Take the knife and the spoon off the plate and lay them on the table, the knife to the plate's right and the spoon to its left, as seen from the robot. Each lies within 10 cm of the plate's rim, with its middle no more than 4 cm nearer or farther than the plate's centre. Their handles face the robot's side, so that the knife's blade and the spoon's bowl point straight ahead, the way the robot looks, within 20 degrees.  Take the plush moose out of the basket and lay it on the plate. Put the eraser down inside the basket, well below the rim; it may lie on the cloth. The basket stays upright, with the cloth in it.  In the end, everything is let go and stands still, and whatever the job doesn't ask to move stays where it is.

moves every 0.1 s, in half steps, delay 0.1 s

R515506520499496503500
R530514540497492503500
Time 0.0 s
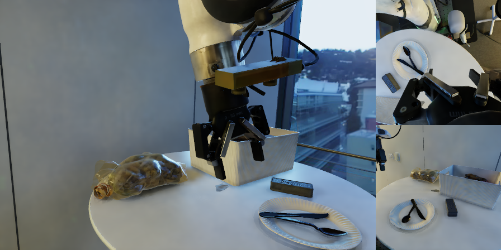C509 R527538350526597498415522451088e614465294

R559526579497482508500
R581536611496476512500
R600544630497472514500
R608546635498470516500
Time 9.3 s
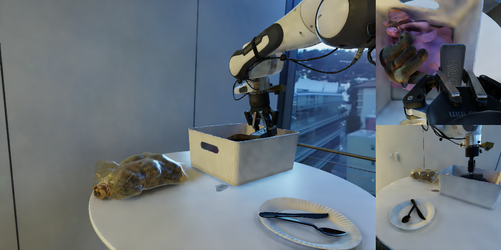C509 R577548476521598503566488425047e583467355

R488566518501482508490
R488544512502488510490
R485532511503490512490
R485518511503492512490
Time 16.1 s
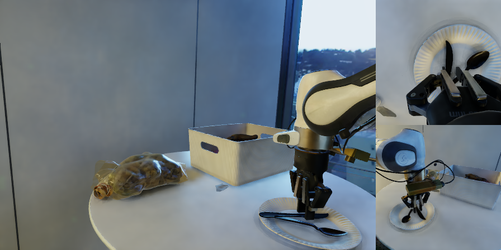C509 R578578387501600499508499400030e626473284

R502518506
R502514506
R502512506e505492517
R500508506e505494517
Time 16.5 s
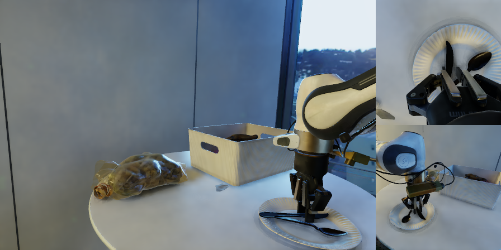C509 R578580387501600499508499400030e625473285

R498506505
R495504504
R493504503
R493504503
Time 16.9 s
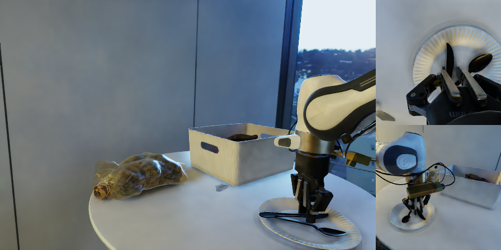C509 R579580387501600499508499400030e626473285

R494502502
R496500502
hold
hold
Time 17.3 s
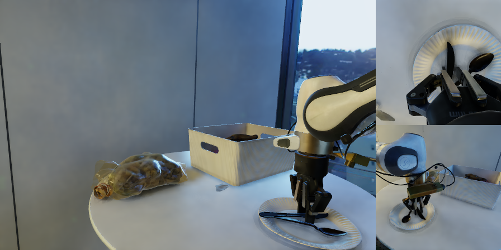C509 R578581387501600499509499400030e626472286

hold
hold
hold
hold
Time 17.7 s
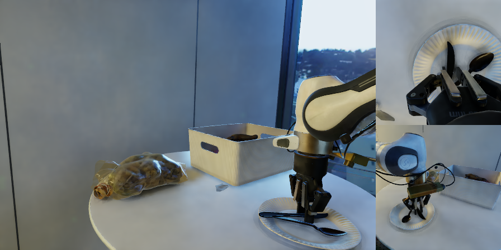C509 R578581388501600498509498400030e626472287

hold
hold
R500500500500500500470
R500500500500500500470
R500500500498500501472
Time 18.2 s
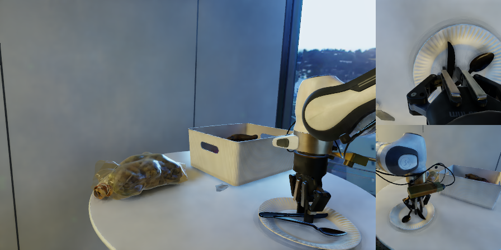C509 R578580388501600499509499400018e626472287

R501502497498500501482
R501500497498500501484
R501500497498498501484
R501500497500498500484
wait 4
R502476499500506500490
R504452500500514500490
R512442508500548500490
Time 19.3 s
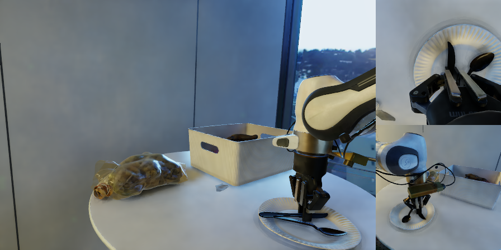C509 R579580388501600498508498400017e626472287

R516436517502578499490
R522448521504600498490
R526462521503610497490
R528474521502614495490
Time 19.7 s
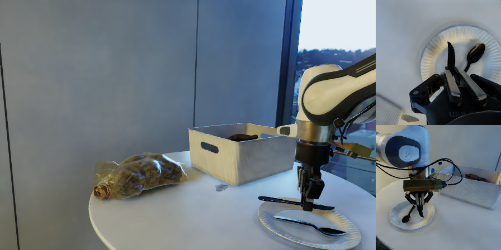C509 R581573390499600498466498406017e622472284

R529482523500614496490
R528488525500616496490
R525490529500616496490
R524492531500616496490
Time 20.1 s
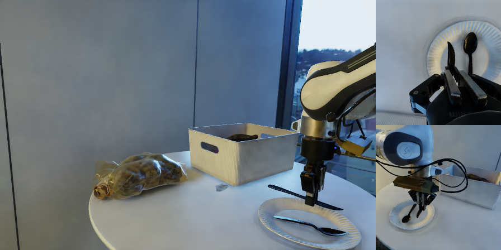C509 R585572392499600498421498439016e614470282

R524492536503616497490
R524494537503616497490
R524494537503616497490
R524494537502616495490
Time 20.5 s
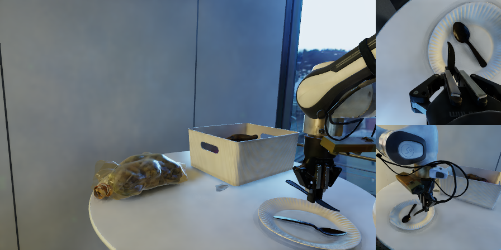C509 R588572396499600498400499492016e606468284

R524494537502616495490
R524494537502616495490e446484527
R524494536503616497490e449486528
R522494536503616497490
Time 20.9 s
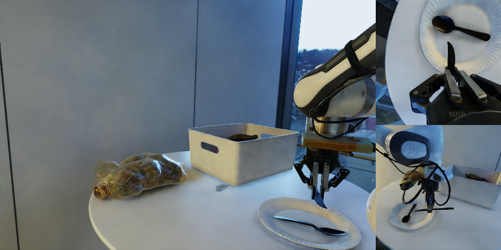C509 R592572399500600498412501548016e599466287

R522494536503616497490
R524494536503616497490
R524494537503616497490
R524496537503616497490
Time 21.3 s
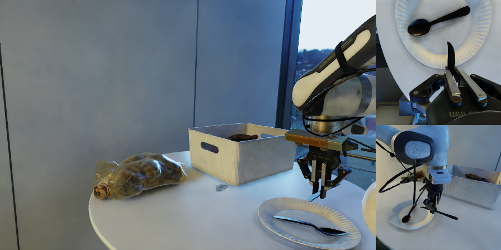C509 R595571403499600499453501588016e593464291

R524496536501616497490
R524496536501616497490
R524496536501616497490
R523502538501616497490
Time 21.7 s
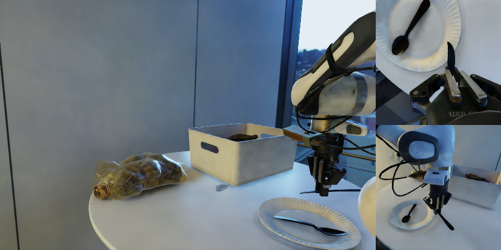C509 R599571406500600498508502600016e587463295

R523506538504616498490
R522520536504610498490
R520532533502604499490
R513542527502576499490
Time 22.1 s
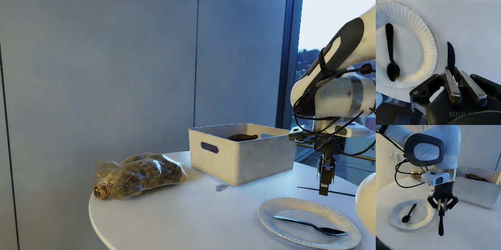C509 R602574410500600499559501580016e584462301

R508546520502552499490
R502540516502530499490
R500534511502518499490
R500522506502510499490
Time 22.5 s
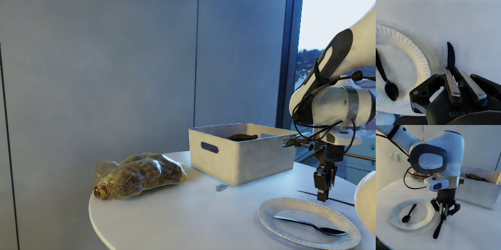C509 R603580412499600498573501568016e583461307

R502512504504508498490
R502506504504506498490
R502502504504506498490
R502502504504506498514
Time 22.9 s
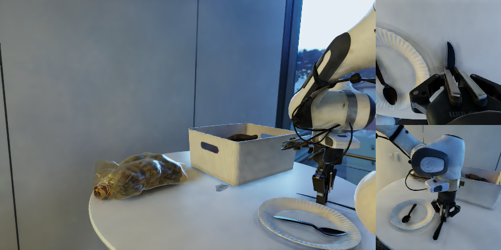C509 R603581412499600498574502567016e584460309

R502502504504506498514
R503502501503506497514
R502500499501504497507
hold
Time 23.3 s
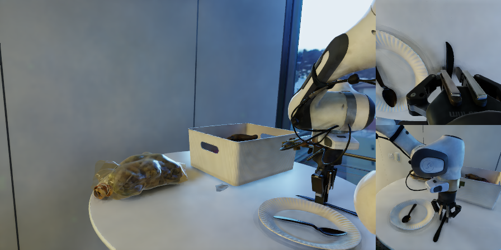C509 R603582413500600499576501566030e583460309

hold
hold
hold
hold
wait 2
